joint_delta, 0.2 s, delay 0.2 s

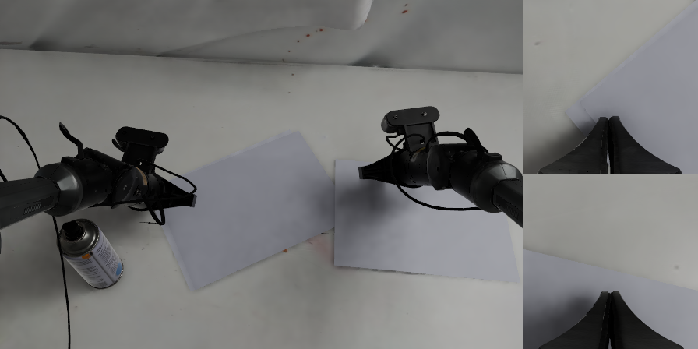R joints 14 119 -73 4 17 -5, 482 -193 45, 53 13 -84, 24 -97 0, 0. L joints -15 109 -56 6 17 -13, 395 211 27, 42 -5 -91, -12 -99 0, 0. Camera 15 -8 725, 53 6 -85, 10 -99 0

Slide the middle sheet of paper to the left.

R514506489487500515500 L502500500496495500500
